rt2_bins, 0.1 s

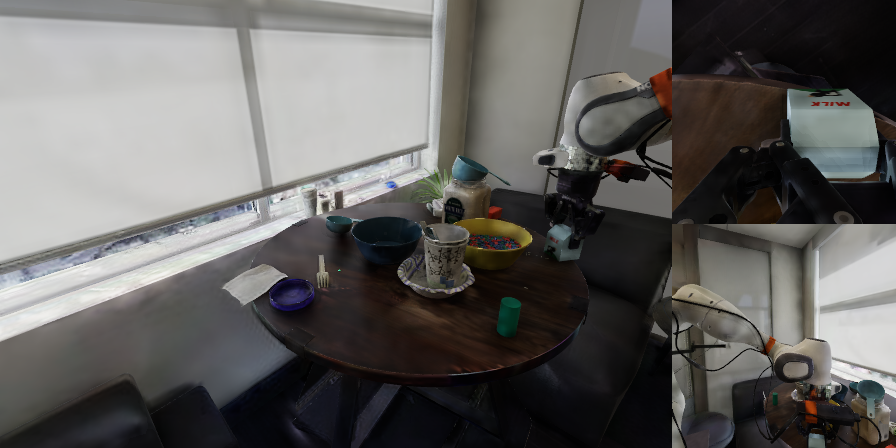R 448 -214 41, 0 0 -100, -80 60 0, 51. Camera 307 623 401, 68 -62 -39, -69 -72 -6

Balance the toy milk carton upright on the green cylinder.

0 128 134 145 128 128 128 221
